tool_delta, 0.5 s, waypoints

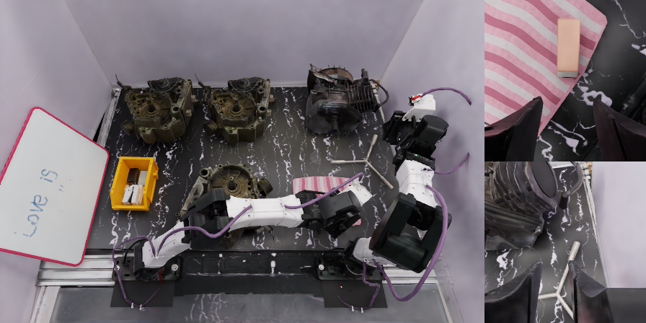R 470 746 575, 9 32 94, 100 1 -10, 29. L 276 875 314, 55 75 36, 55 0 -83, 52. Camera 949, 0 86 51, 100 0 0

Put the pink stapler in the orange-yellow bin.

R500501500500500500499 L509502502500502500499
